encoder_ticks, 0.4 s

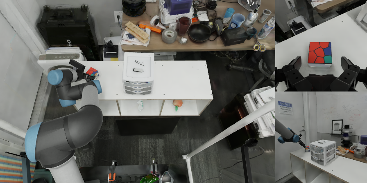R joints -163 -46 88 -160 -119 41, 738 241 74, 54 -35 -77, -53 -85 1, 85. Camera 89 -74 1116, 45 1 -89, 0 -100 -1
195,1521,3047,228,689,2520,85

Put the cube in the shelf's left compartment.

185,1556,3030,203,694,2511,85
